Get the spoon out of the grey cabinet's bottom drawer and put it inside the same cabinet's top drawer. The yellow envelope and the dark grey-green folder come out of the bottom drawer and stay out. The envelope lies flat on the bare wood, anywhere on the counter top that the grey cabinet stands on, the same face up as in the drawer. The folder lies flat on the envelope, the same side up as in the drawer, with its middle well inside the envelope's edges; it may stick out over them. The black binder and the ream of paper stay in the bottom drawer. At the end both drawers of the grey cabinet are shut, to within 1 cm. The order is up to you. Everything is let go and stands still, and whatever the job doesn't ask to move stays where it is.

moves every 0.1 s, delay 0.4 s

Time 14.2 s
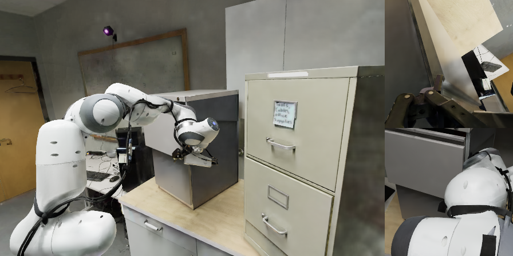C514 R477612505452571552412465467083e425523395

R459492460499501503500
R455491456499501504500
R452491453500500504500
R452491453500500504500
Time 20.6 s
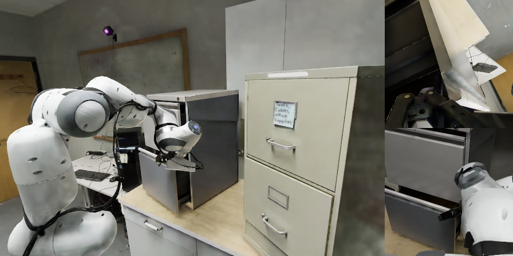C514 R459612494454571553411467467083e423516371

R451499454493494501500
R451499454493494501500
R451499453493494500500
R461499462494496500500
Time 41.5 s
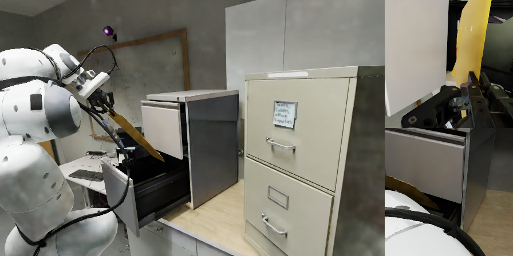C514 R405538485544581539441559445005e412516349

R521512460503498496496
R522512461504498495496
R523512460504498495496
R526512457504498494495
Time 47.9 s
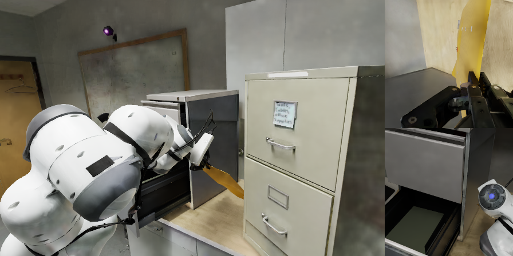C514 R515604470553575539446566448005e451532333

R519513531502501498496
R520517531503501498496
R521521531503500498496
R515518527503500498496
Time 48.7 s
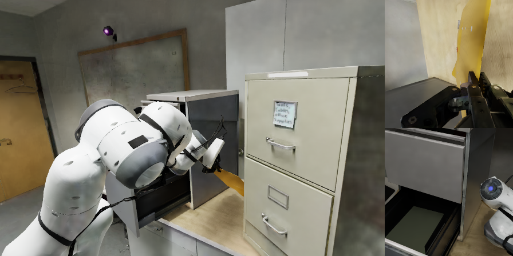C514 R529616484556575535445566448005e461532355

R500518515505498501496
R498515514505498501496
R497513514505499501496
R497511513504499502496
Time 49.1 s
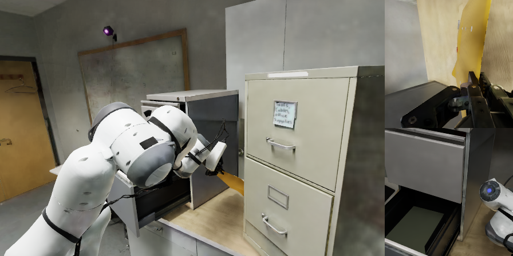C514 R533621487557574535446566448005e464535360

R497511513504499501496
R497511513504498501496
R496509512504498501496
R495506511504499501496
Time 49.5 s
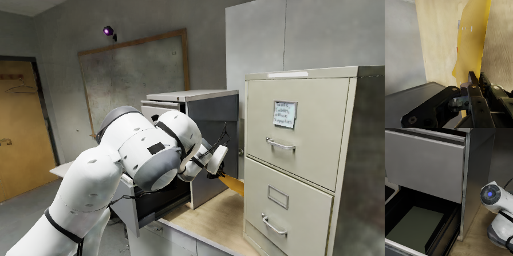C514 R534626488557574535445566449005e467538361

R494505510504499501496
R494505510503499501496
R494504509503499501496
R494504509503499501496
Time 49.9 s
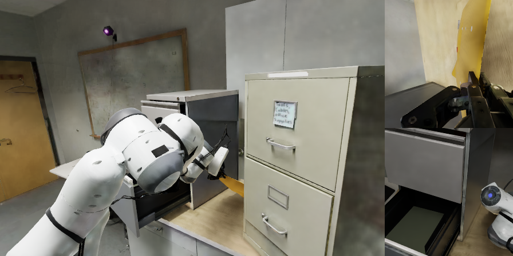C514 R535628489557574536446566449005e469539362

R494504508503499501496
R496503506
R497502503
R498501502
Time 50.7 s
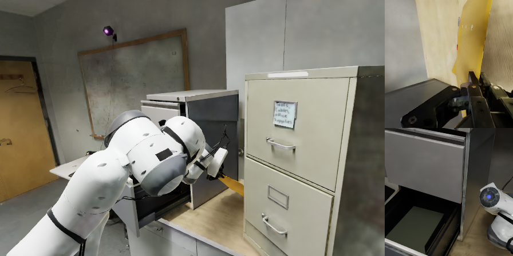C514 R534629492556573538445568450005e470541362

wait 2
R499507497
R497514496
R490526490500499501496
R481535484
R481534483
R479540478499500503495
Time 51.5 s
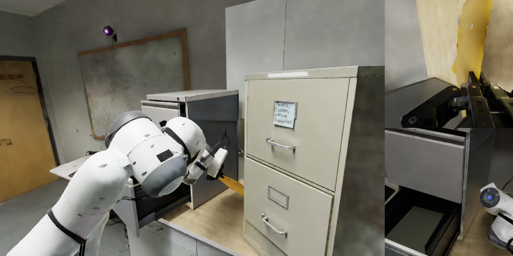C514 R534629492556573539446568451005e471541362

R477547474499500504495
R478547473498500505495
R476553472498500506514
R476558471498500506500
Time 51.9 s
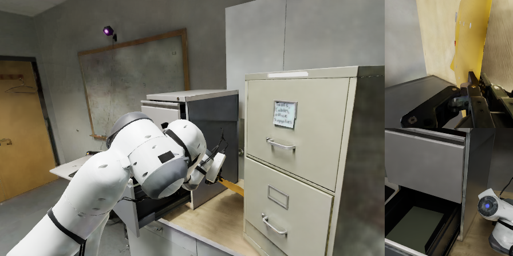C514 R531633491557571541448570451005e471542361

R478554474498501506496
R480551478499500505493
R484542484501500502492
R487535486500501502494
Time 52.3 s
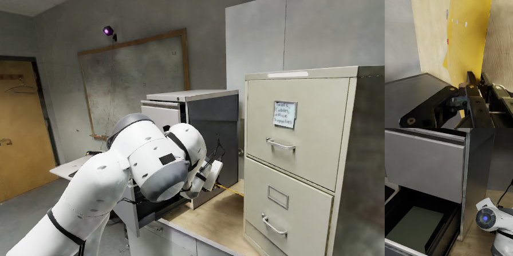C514 R526642487556571543449570451012e472543360

R487542484499501503500
R486548484499501503500
R489542485498502503490e517528490
R488547486498502504490e519533491
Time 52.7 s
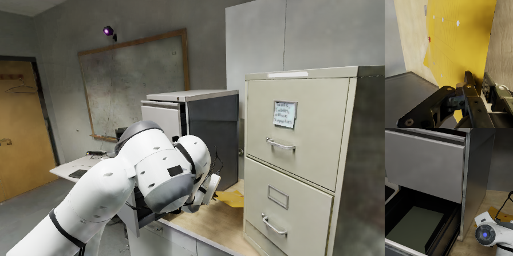C514 R521655482553572545448569450014e476548357

R488551487498502504490
R489556486499502504514
R490558487499502505500
R492554489499502505500
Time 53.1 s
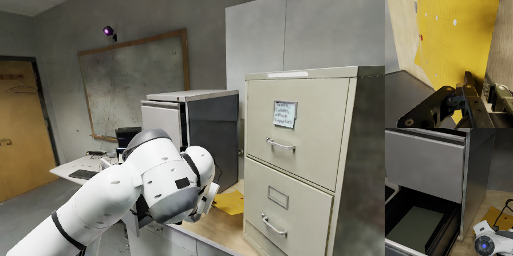C514 R519663480553571546449570450015e480554356

R497543495500502503493
R504523501500502500491
R508508504500502498495
R510499504500502497500e502507500
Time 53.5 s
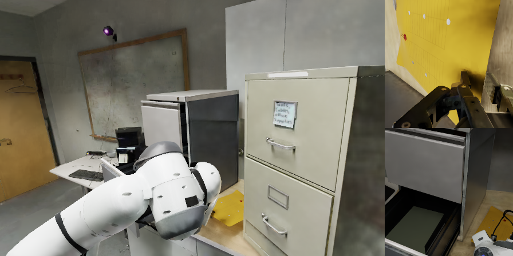C514 R515678477550573546447568450027e484562355

R511495503500501497500e501502500
R510494501499501497500
R510494501499501497500
R508495501499501497500
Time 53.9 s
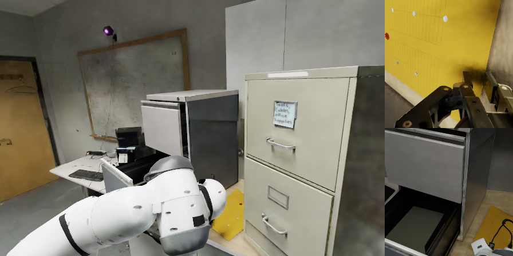C514 R513687476547575546444566450020e487570354

R505496501
R502497500
hold
R500499500
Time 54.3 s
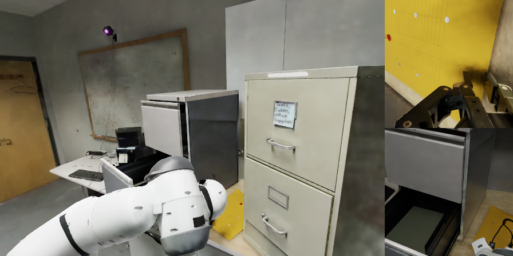C514 R514687476548575546444567450021e488571354

R501498500498500502500
R500498499497500503515
R499497498496500505515
R495497496496500506520
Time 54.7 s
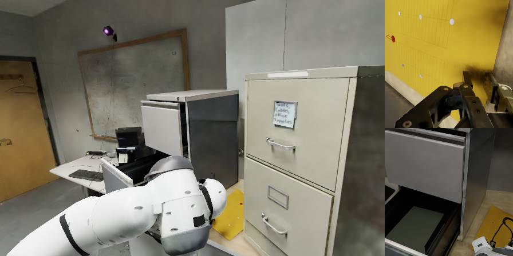C514 R516686477550574546446568450021e488571354

R493497495495500507511
R489496490496500506516
R486495487496499505509
R480489481497499504514
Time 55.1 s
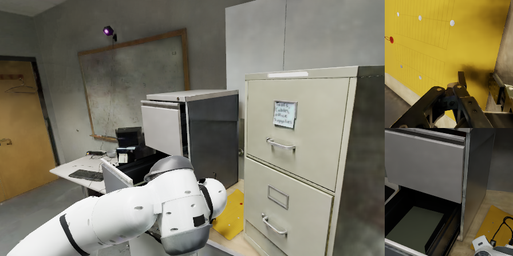C514 R516686476549576544444565449034e488570354

R474484476498500503506
R474465478496507506531
R476449481494514509525e471444494
R480435486492519510522e465437500
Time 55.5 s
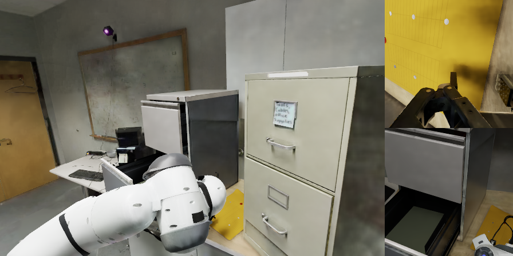C514 R514686475545579541442561447052e487568355

R482430488491521509513
R480430487491520508500
R480431486491519507500
R480433485492516504500
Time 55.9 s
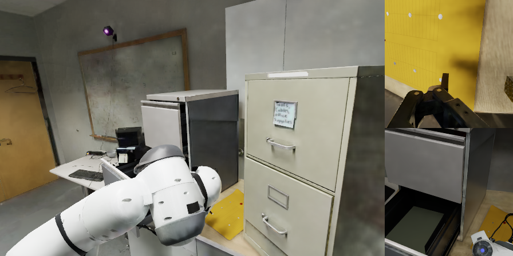C514 R508677474541583537433555450075e483561353

R480434484493514502500
R479436484495510499500
R479437485496507497500
R479439486498504496500
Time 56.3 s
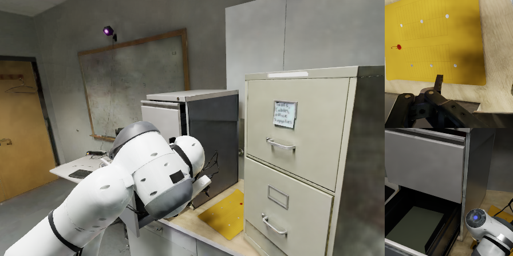C514 R503653475538589524419545462083e474546353

R478440487499503495500
R477441488499502495500
R477441489499502495500
R482463490499501497500
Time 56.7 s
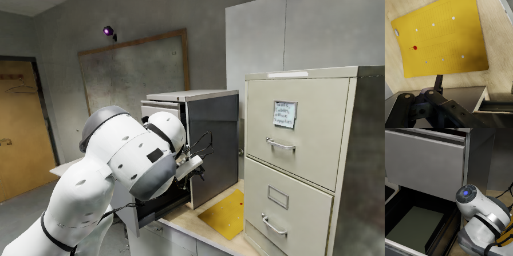C514 R498630475541589519416545469083e464536350

R489483491
R495500492
R497507492498501503500
R497508492498501503500
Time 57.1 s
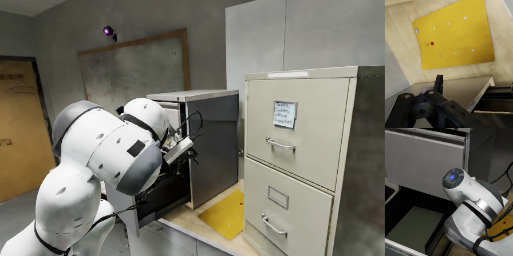C514 R492609475548585519420552471083e457532344

R496508493498501503500
R496507494
R497506496
R498504498
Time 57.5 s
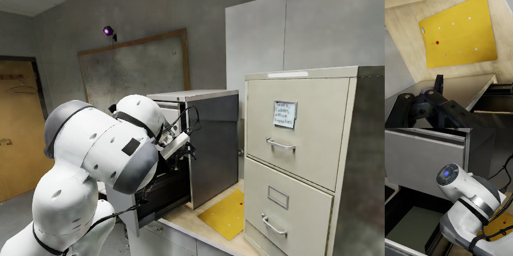C514 R491605474550584519421554471083e455531343

R499502499
hold
hold
hold
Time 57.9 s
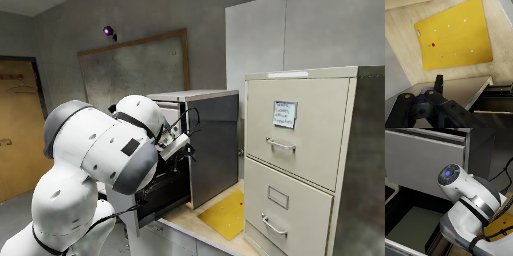C514 R490606473548586517419552471083e455531343

R500496500e497498500
R499484500499500499500e489493500
R497468500498500498500e477485502
R491450502497500496500e462476507
R483439506494500495500e446468516
R470438513491499494500e434462528
R454447521488497495500e425460542
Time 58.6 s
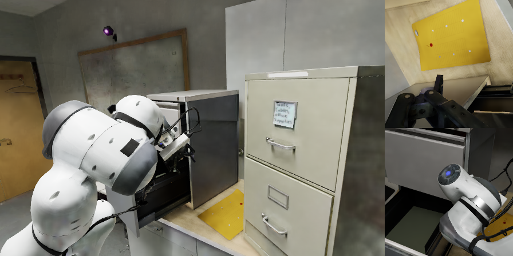C514 R489605472547586517419550471083e454530342

R438464530485494497500e422463555
R425486538482492500500e424469567
R416508543480490504500e431477575
R412526545479488508500e441486579
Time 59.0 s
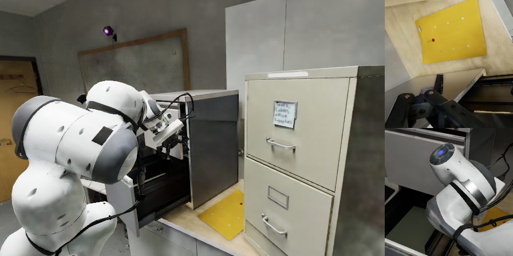C514 R481588472546587517419549467083e443525342

R413538543479487512500e453493579
R418543539480487514500e465500574
R428541532483488515500e476504566
R442534526486491513500e484506554
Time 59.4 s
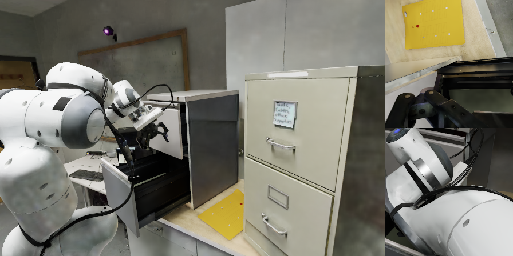C514 R454582479541591509422540452083e423517353

R462523519490494510500e491506540
R481512514494497505500e495504526
R494504510497499502500
R500500507
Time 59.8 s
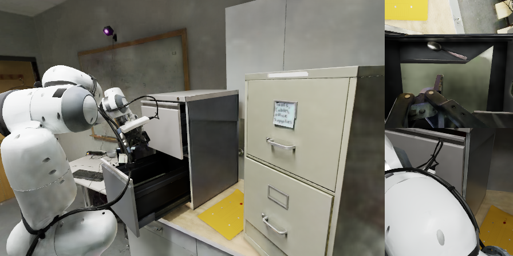C514 R430593487528596497425520436083e413515369

R500500505
R500500504
R499501504
R499502504
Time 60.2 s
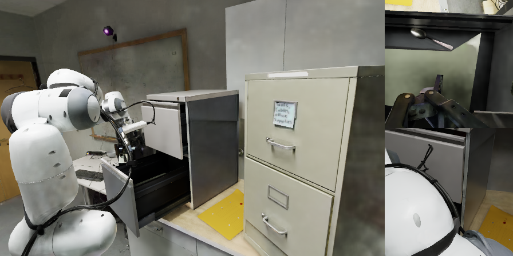C514 R420599491521597492428510431083e410516377

R499502504
R500502503
R500501502
hold
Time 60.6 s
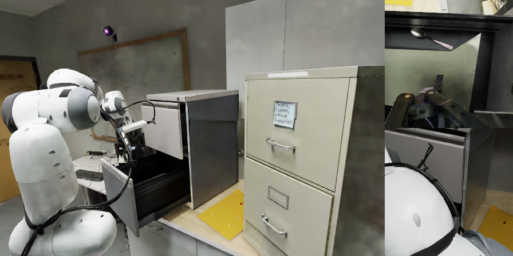C514 R420599491521597491428509431083e410516378

hold
hold
hold
hold
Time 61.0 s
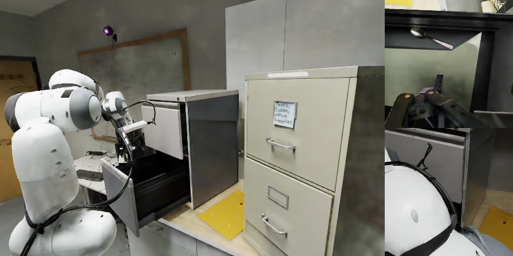C514 R420599492521597490428509431083e410517380

hold
R505513495500500501500
R511527492499501502500
R515539489
R518548490499500502500
R518551490
R517550490500499502500
R514550491
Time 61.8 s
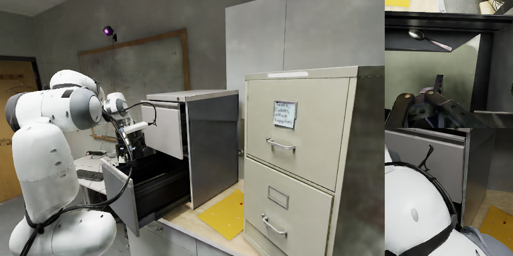C514 R421602491520597489427507432083e411517380

R512550492
R510550492
R507551493501497500500
R506552493501497499500
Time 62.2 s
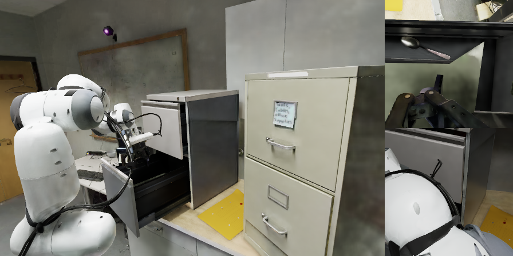C514 R426615488519597486426504433083e411517382

R505551495501497498500
R506551495501497496500
R507551495502498495500
R507550495502498495500
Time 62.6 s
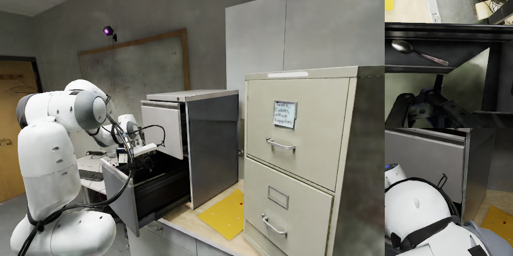C514 R428630486517597485426503433083e412518385

R507542497503498496500
R507534499503498496500
R507522500504498496500
R506514500504498495500
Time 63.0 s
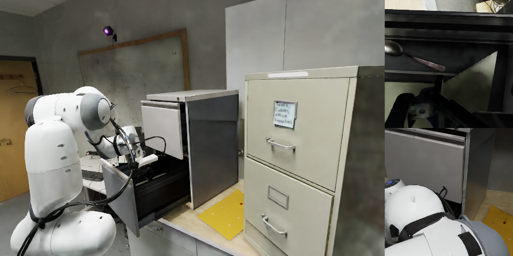C514 R429644484518597485427503432083e412520391

R505508499504498495500
R504505499504498496500
R503503499504498497500
R503503498503498497500
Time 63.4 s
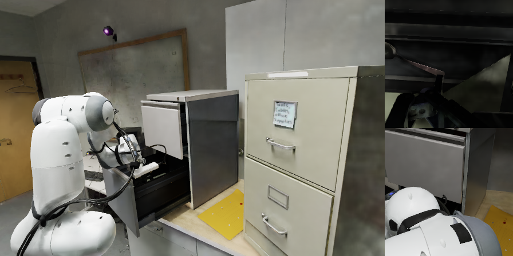C514 R429654484520597485427505432083e413522395

R507503501503498497500
R510504504503498497500
R512504507502499498500
R514504509
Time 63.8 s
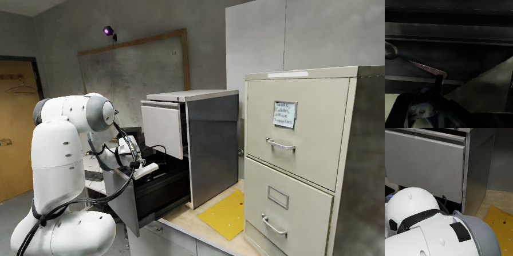C514 R430655485522597487427507432083e413522396

R515505512
R517505515502498498500
R518505517502497498500
R518505517501497498500
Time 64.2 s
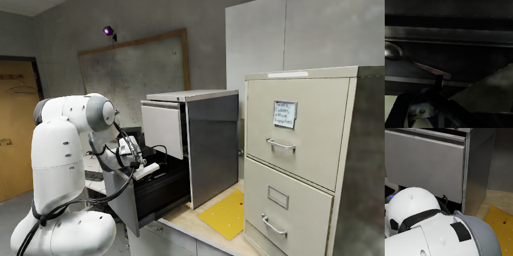C514 R432655485523597488428509432083e413522396

R518505518501497498500
R518505518501497498500
R518505518501497499500
R517505517501497499500
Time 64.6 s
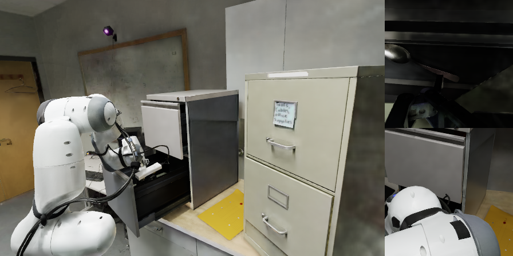C514 R435656487523597489427510433083e413523398

R515504515501496499500
R512503512501496499500
R509502510500497499500
R509502510500497499500
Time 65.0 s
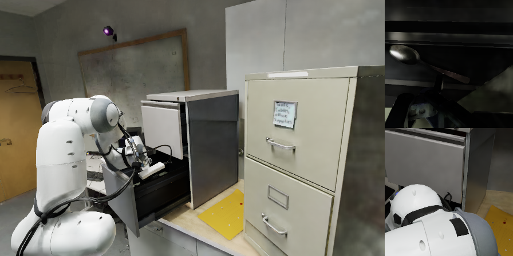C514 R439656491524596489427511433083e414524401

R509501511500497499500
R511501511500497499500
R511501511500497499500
R510502509500497499500
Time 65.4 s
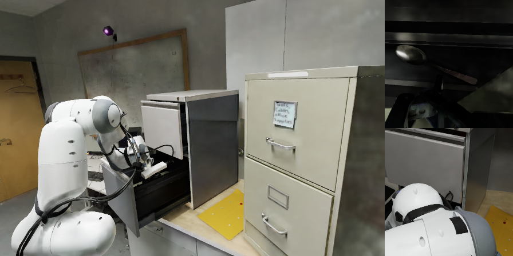C514 R441657493524596490427511433083e415525402

R508502507
R506502505
R505501505
R505501504
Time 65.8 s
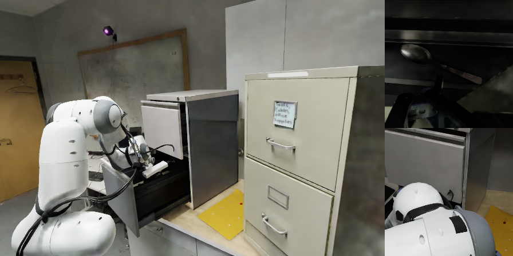C514 R443657494524596490427511432083e415526403

R505501504
R504501503
R502501502
R501500502
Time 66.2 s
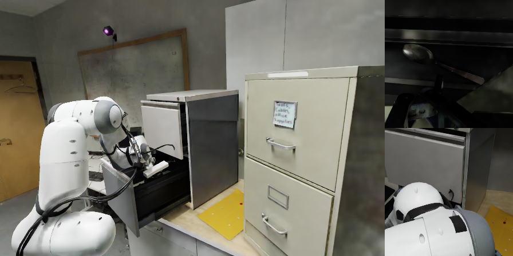C514 R443657495524596490428511432083e415526404

R501500502
R501500502
R501500502
R501500502
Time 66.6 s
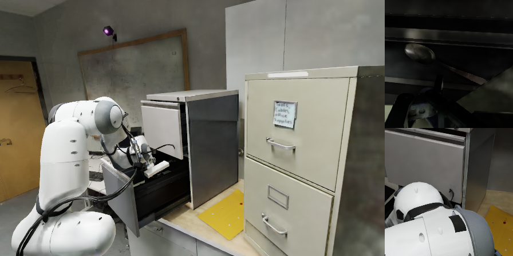C514 R444657495525596490429511431083e415526404

R501500502
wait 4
R502498503
R503497504502500499500
R503494505502499498500
R504492506503499497500
R504488506504499496500
R504485507505500496500
R503480508506500496500
R503476508508500496500
